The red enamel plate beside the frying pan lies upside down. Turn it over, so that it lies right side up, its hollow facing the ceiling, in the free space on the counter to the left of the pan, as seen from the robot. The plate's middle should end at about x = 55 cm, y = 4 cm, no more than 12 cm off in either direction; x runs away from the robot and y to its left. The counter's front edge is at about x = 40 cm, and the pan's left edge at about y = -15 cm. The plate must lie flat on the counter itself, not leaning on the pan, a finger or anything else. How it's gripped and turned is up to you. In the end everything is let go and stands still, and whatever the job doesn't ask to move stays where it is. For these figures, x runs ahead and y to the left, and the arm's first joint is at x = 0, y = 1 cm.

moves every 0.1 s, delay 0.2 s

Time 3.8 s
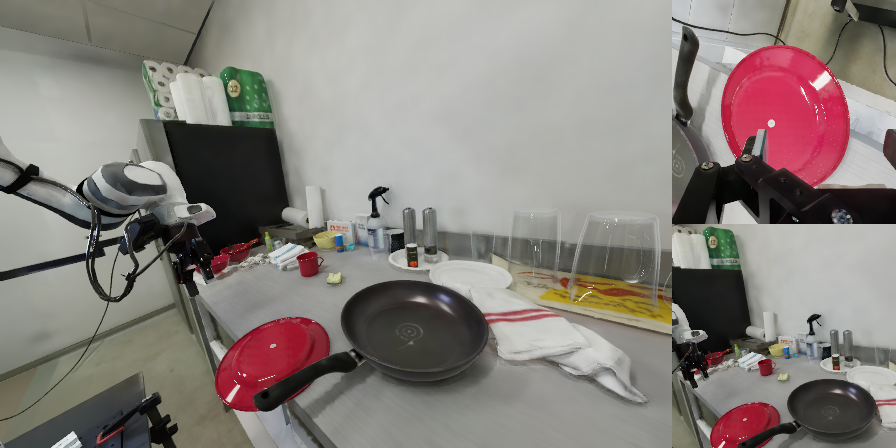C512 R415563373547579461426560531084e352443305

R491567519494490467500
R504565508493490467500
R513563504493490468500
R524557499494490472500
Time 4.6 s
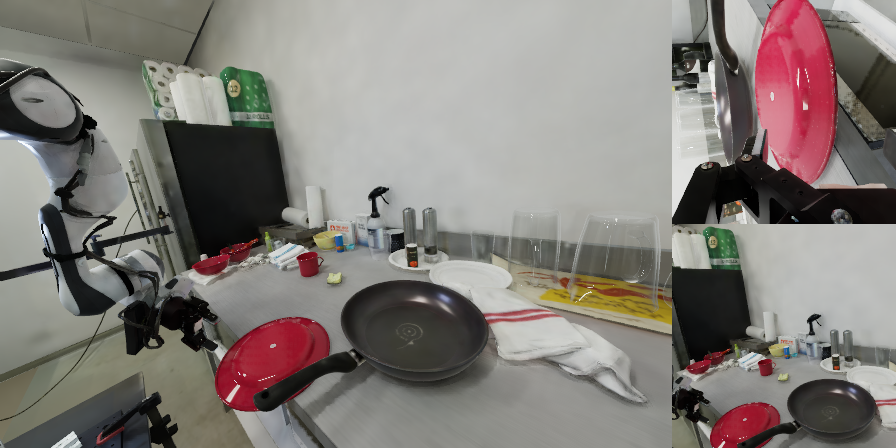C512 R421595371589534470467594508084e380459347

R523502499500496493500
R514497503501497495500
R508495505501498496500
R505495505502498496500
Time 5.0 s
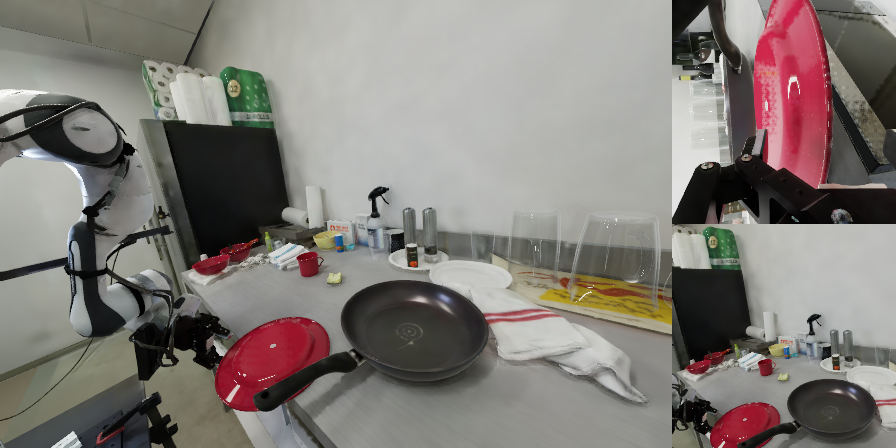C512 R427598368591529472471596505084e385464352

R504495505502499496500
R504495504501499496500
R503495504501499497500
R503497504
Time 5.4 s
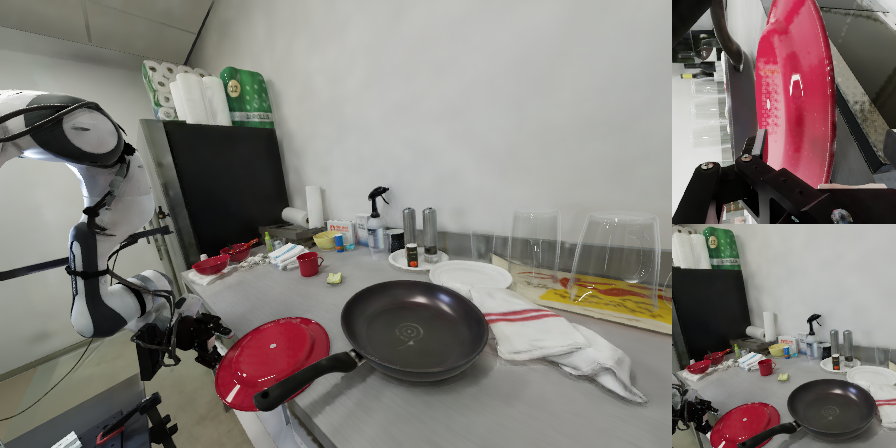C512 R427597369592528473472596506084e385464353

R502498503
R502499502
hold
hold
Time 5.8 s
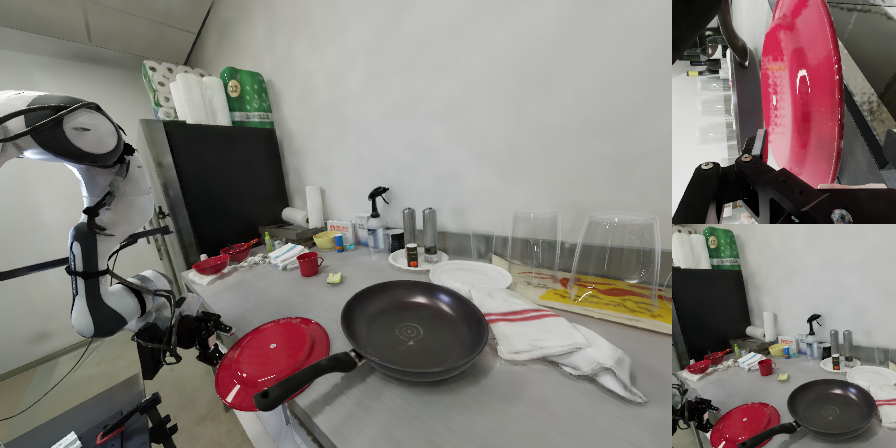C512 R428596370593527474474596506084e384464353

hold
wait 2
R504502499500500500460
R508504499500500500460
R507504499500500500460
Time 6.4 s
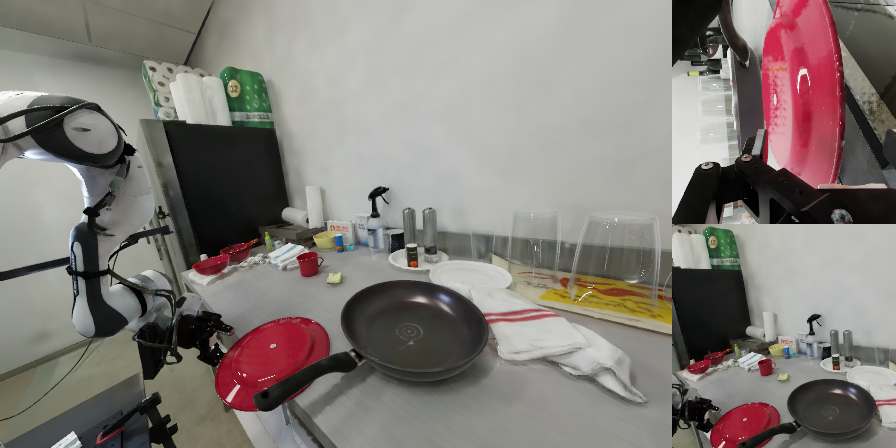C512 R428597370593527474474596506081e385465353

R505503499500500500460
R502503499500500501460
R501501499500500501460
R500501499500500501460
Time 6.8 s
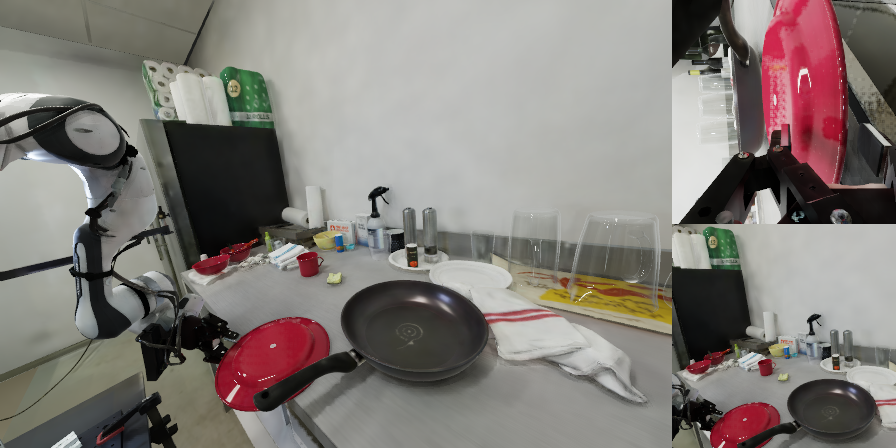C512 R430597370593526474475597506043e385465353

R500501499500501501467
R500501499500501501477
R500502499500501501479
R500502499500501501479
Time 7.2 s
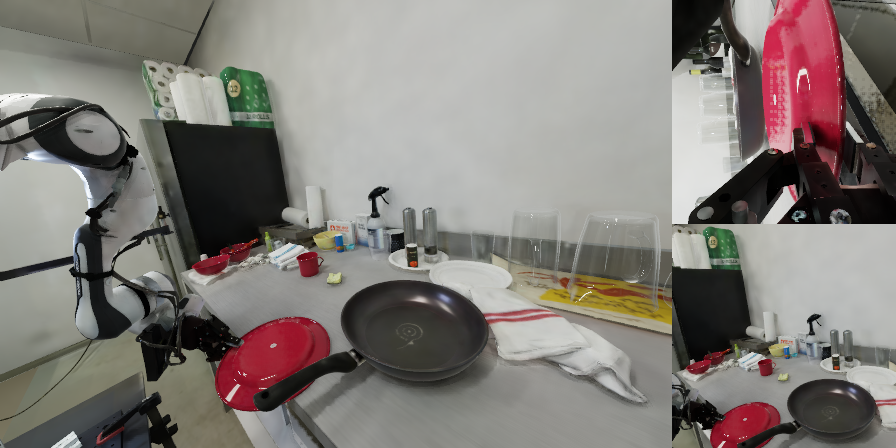C512 R430597370593526474475597506022e385465353

R500502499500501501479
R500502499
R500502499
R499502499
R499502499
R499502499
R499502499
R498498499
R498495499
R496484499
R495473499
R493455500
R491441499
R489424499500498501481
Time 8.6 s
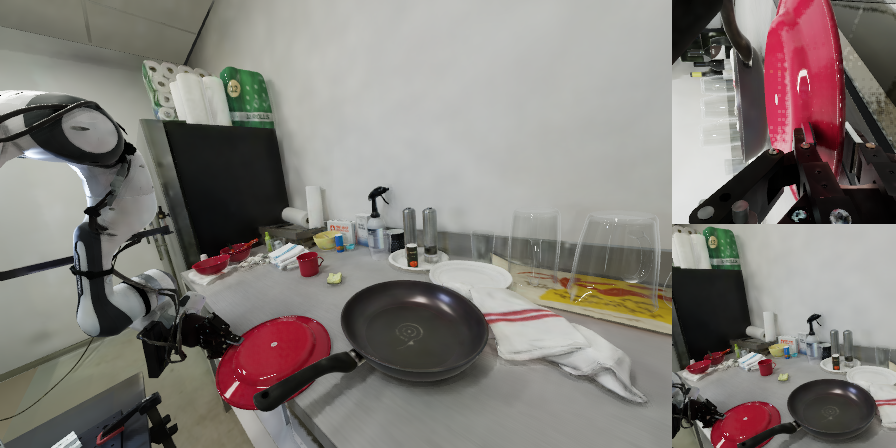C512 R430594370593526472475597507020e383462350

R488412498500497501483
R489403498499495507486
R490399498498493513488
R493399500497490523491
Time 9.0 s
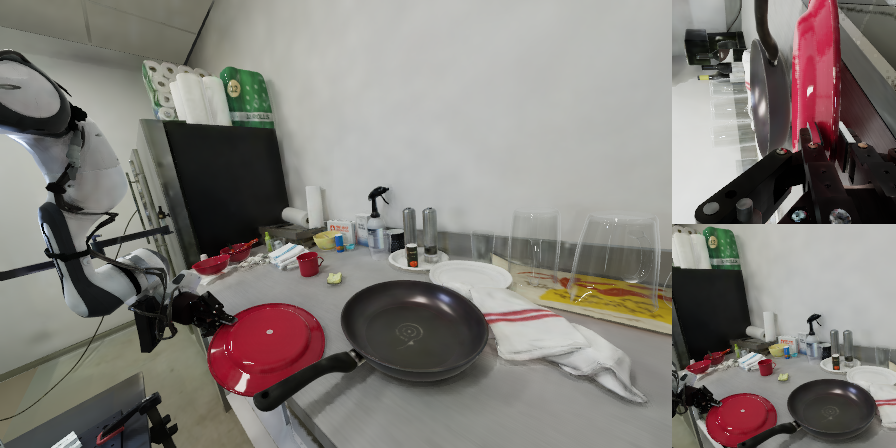C512 R428576373591529471472596507010e371451333

R495399502498487529493
R497403507499484536494e427510356
R494410511498480541500e456518378
R491427514494473543500e486517408
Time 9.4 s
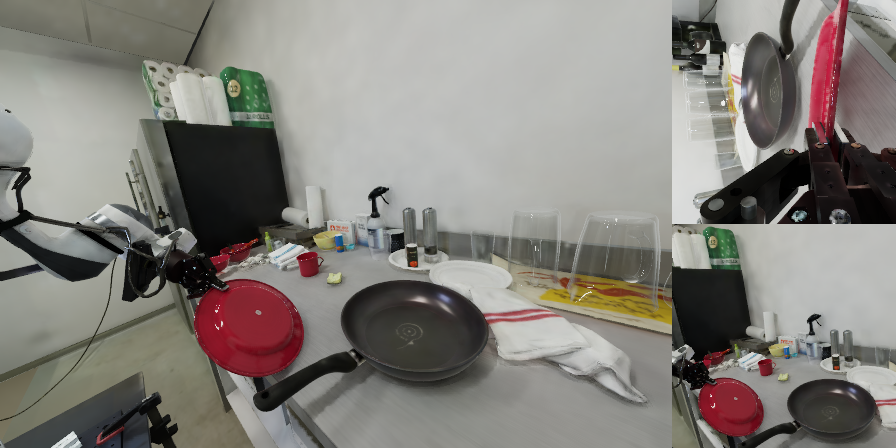C512 R427550376579556475443582502004e351444300

R490442519490467546500e511511438
R490460524487460544497e527505464
R491473527484455542497
R492485526482450535497
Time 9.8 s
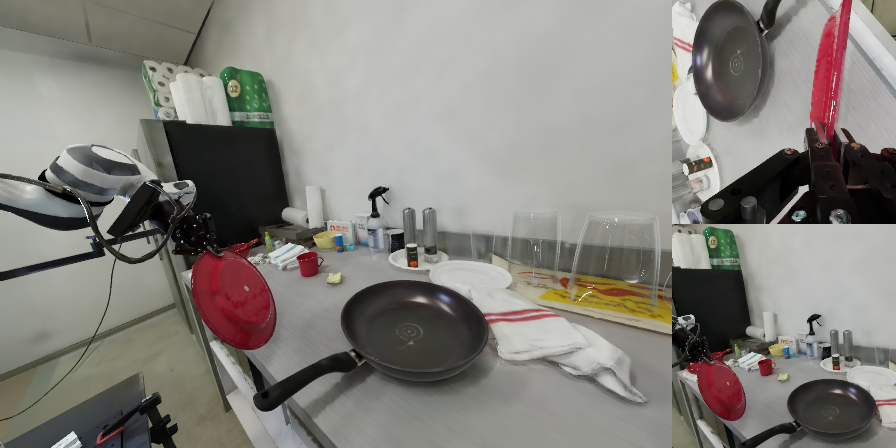C512 R426535380555582488417552479004e348446281

R492493524481447529497
R492499519481446522497
R491502516481446517497
R490502513481445512497
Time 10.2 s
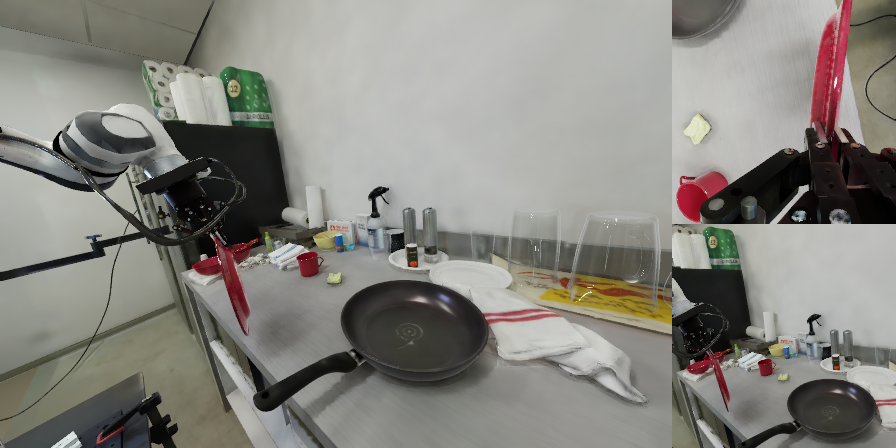C512 R427533385536593497426526438004e356446279

R490501512482445509497
R490501510483445507497
R491501509483445506497
R492502508483444504497
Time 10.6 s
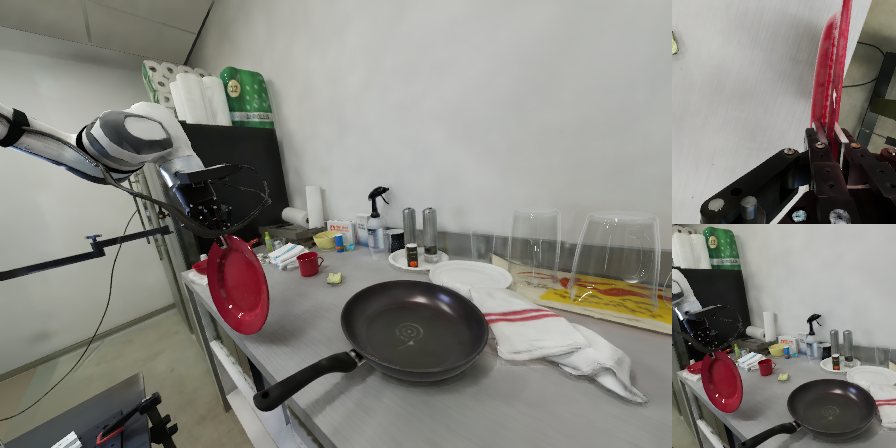C512 R426535389528596499474506404004e363445283

R493503508483444502497
R494505508483444499497
R496506509483444496497
R497509511482445493497
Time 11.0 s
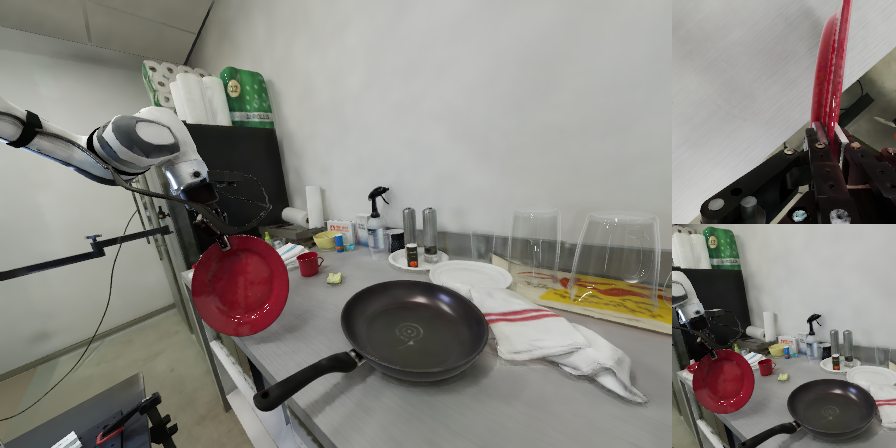C512 R425537391527596499521493402004e366444285

R497512513482445491497
R497521515481447486497
R497528516480448483497
R496540517479453478497
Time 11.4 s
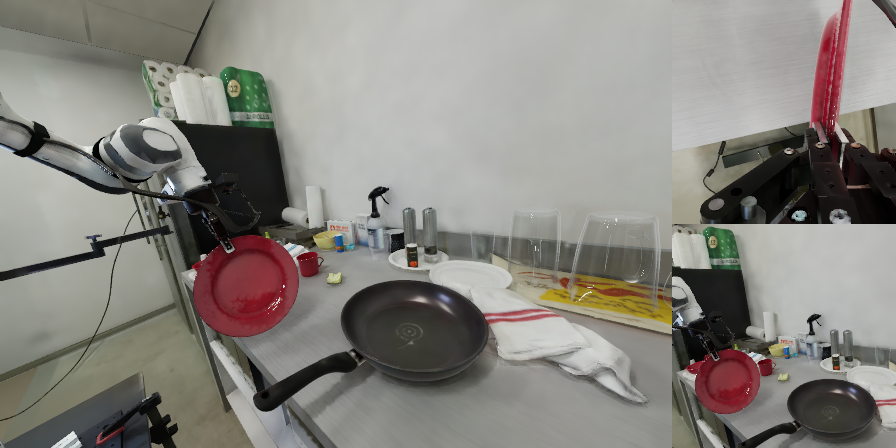C512 R426541394536593499565474429004e368444289

R495549519478458474497
R494558520479464470497
R494564521481470467497
R495563520484477467497
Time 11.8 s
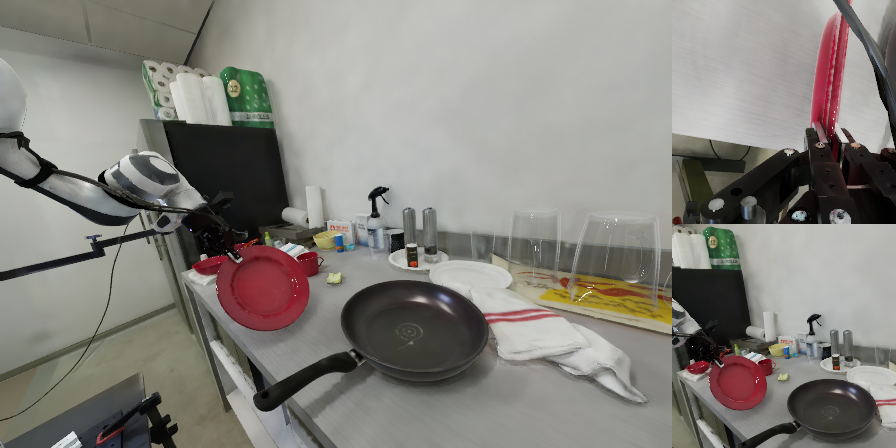C512 R427553398558581500577445469004e368443300

R496560520487481468497
R498552518490486471497
R501542517492489472497
R503530518496493479497
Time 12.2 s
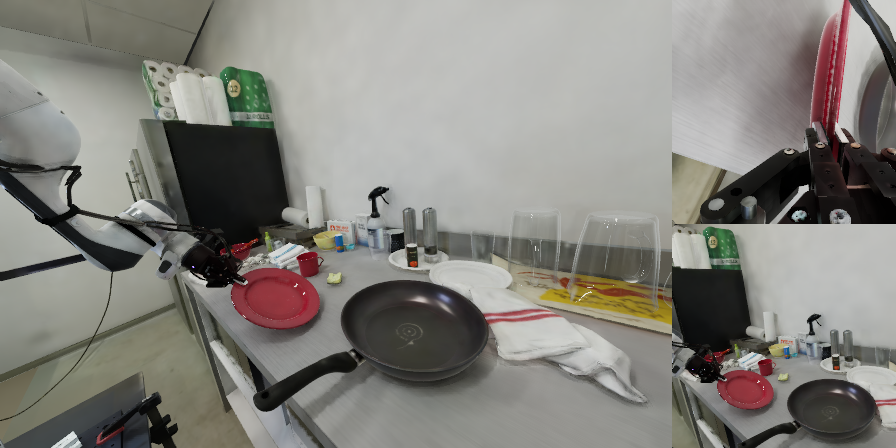C512 R425574401578562504562422496004e366445322

R503523518499495484497
R502515515500497490497
R502508512501498493497
R500503509501498495496
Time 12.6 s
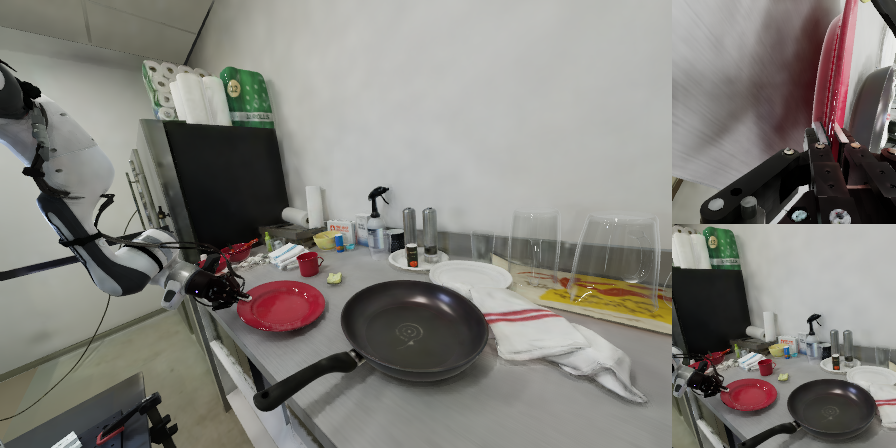C512 R426585403587549505549413503004e364451340

R499500508502498497496
R497499506502498497496
R497498506502498498496
R497498506501498498496
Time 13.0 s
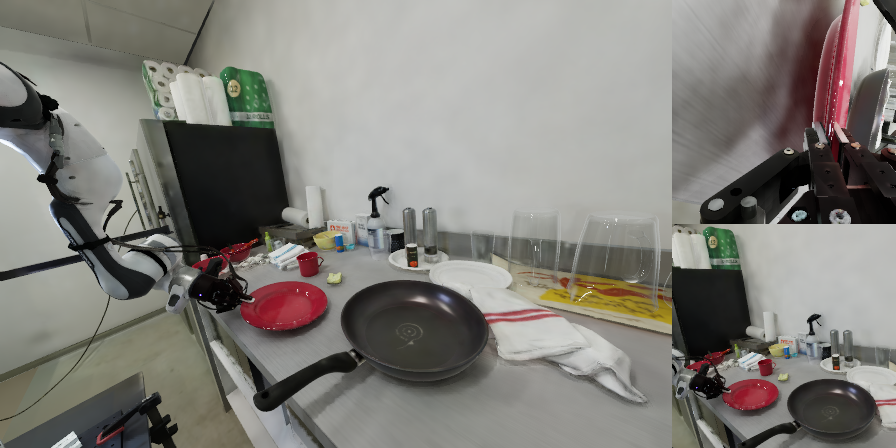C512 R426586404588548504548412502004e363453343

R497498506501498498496
R497498505501498498496
R497498505
R498498503
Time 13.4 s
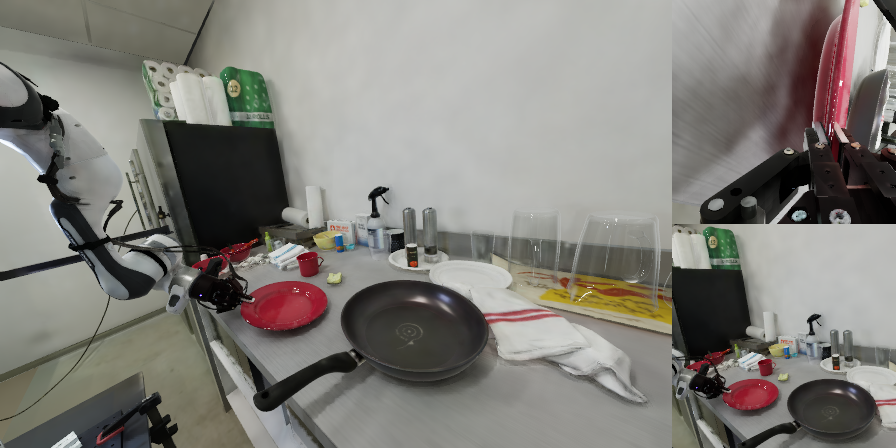C512 R426586404588547505547412502004e363453343

R499497502
R500497500
R501497499
R502498499
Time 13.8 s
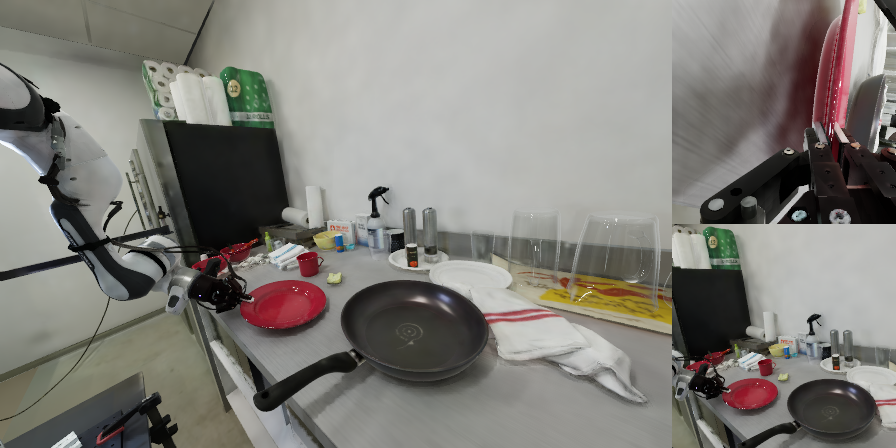C512 R425586405588546507546411503004e362454344

R502498499
R502498499
R502498499
R502498499
R502498499
R502498499
R501498499
R501498499
R500498499
R500498499
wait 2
R500499499500500500540
R500499499500500500540
R499499499500500500540
R498500500500499501540
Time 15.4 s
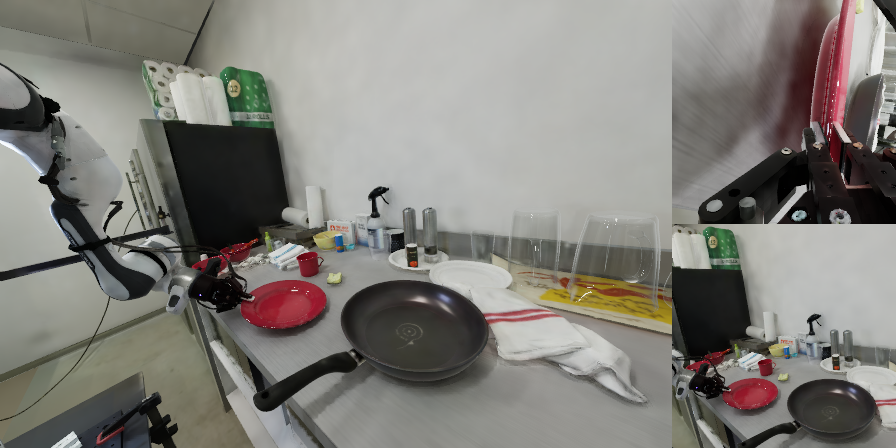C512 R426586405589545506545411502016e362454344

R498501500500499501540
R498501500500499501540
R498501499500499501540
R498502499500499501532
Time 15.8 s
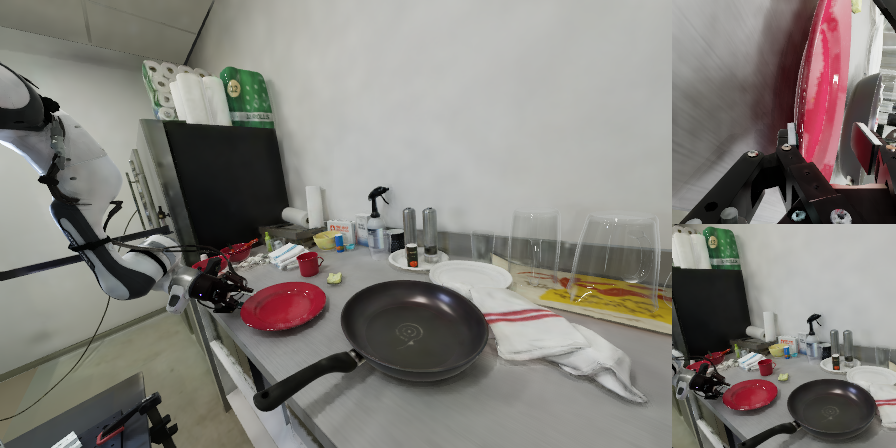C512 R426585405589545506545411502056e362453344

R498502499500499501524
R498502499500500501515
R498502499500500501506
R498502499
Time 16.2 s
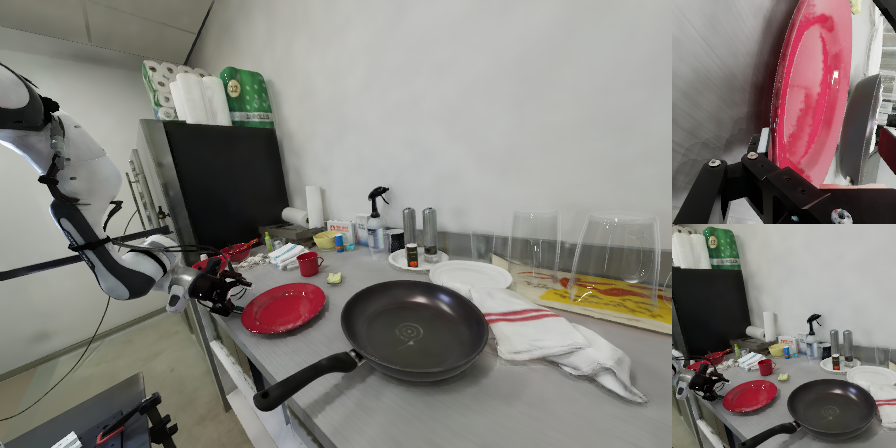C512 R426585405589545507545411502084e362453343

R499502498
R499503499
R499502499
hold
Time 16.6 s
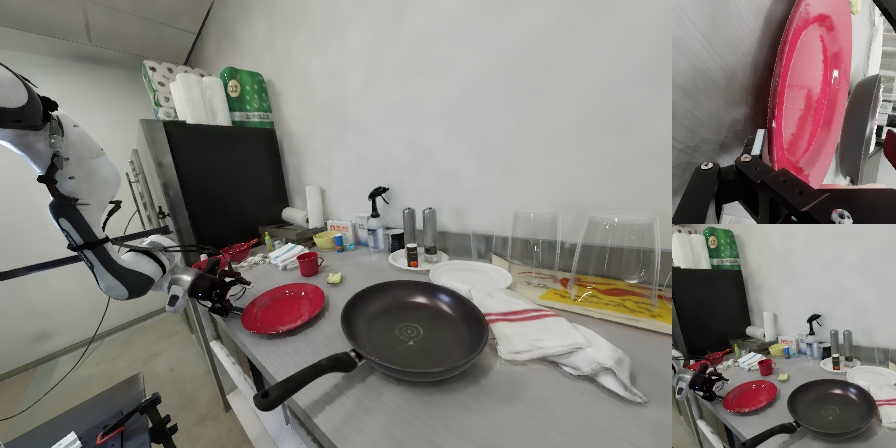C512 R425585405589546507545411502084e362453343

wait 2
R495500500
R489500499
R477494499
R467488497
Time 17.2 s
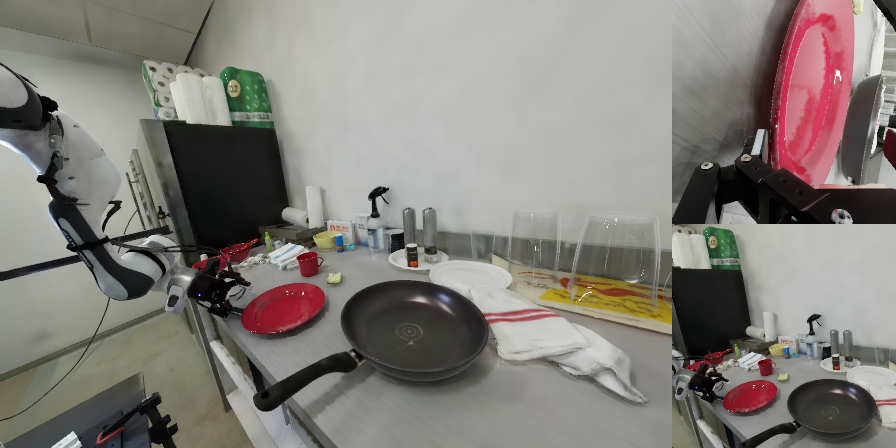C512 R425586405588546508546411503084e362453343

R462475496
R461462494
R467454492498502498500
R473450491497501498500
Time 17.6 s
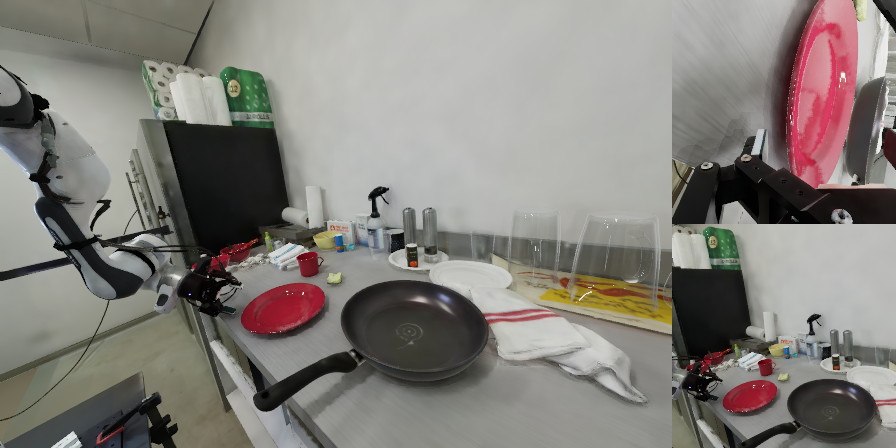C512 R414583407588548509548412501084e360451339

R484462490497501498500
R493475490497502498500
R499487490497502498500
R501494491496502498500
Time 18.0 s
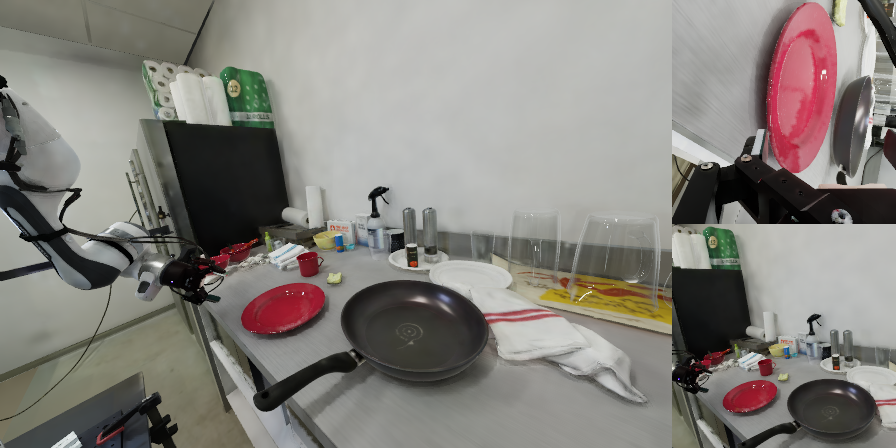C512 R407572407587547510548412500084e359447330

R501497493496502498500
R501497494496502497500
R500497496497502498500
R499498498
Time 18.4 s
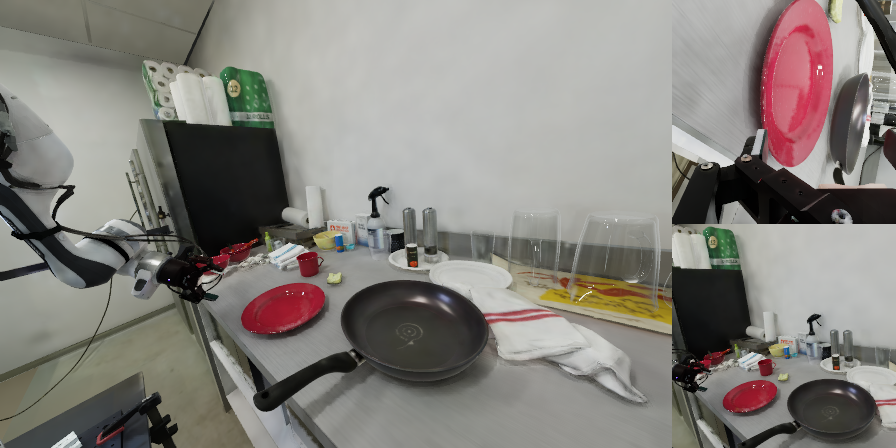C512 R408571405588547508547412501084e359446328

hold
R500499502
R501499503
R501500503
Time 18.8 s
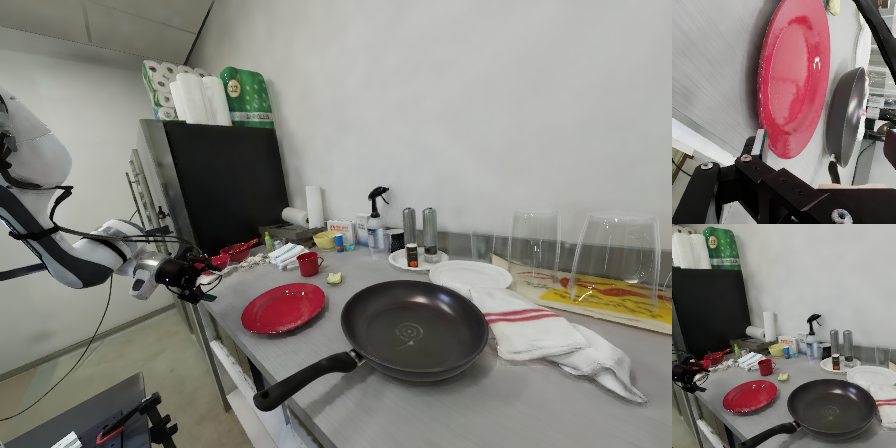C512 R407570404588546507546411503084e359446328

R500500503
R500500502
R501501502
hold
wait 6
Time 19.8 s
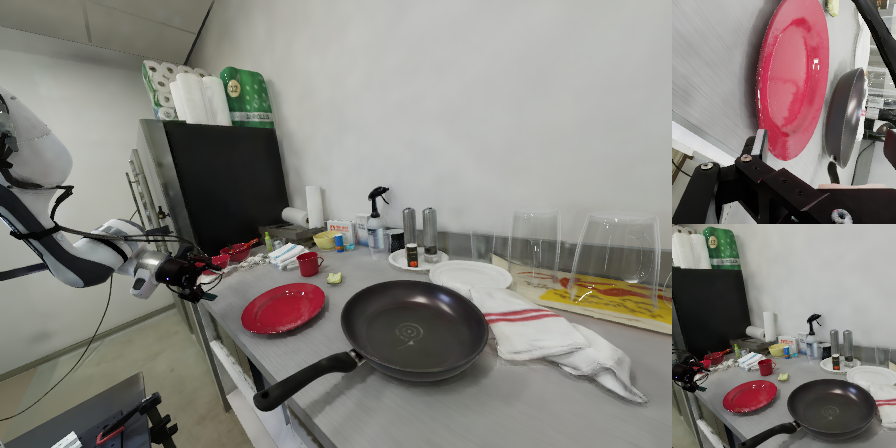C512 R407570404589546507546411503084e359446328

hold
hold
hold
hold
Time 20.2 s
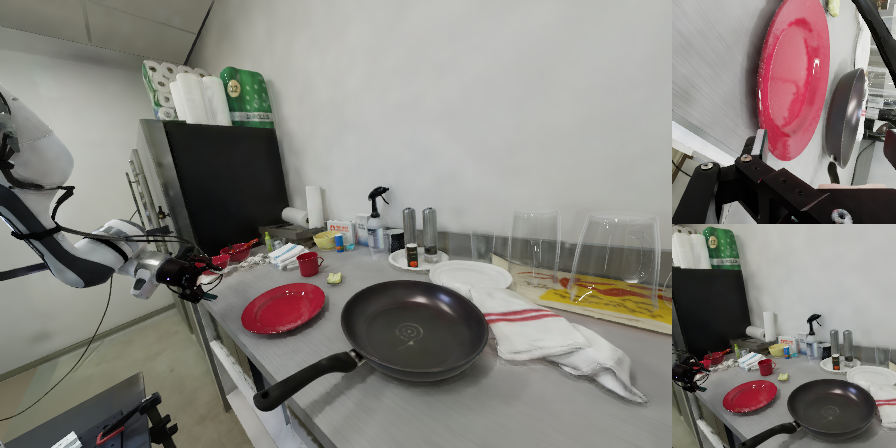C512 R407570404589546507546411503084e359447329

hold
hold
hold
hold
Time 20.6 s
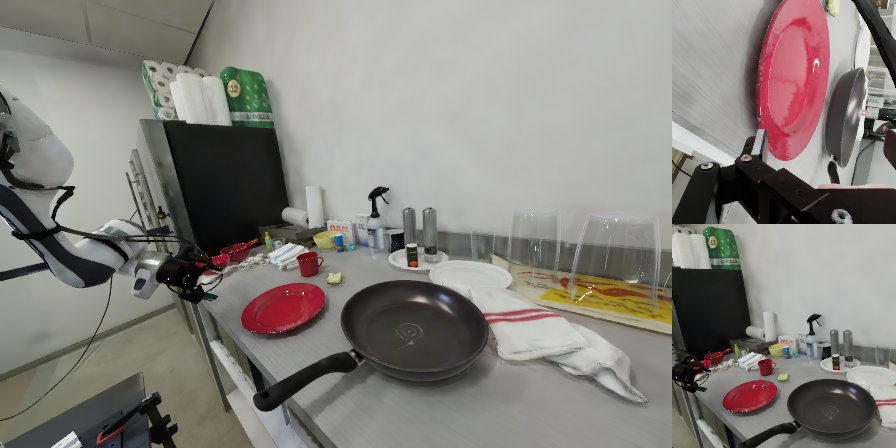C512 R407570404589546506546411503084e359447329

done
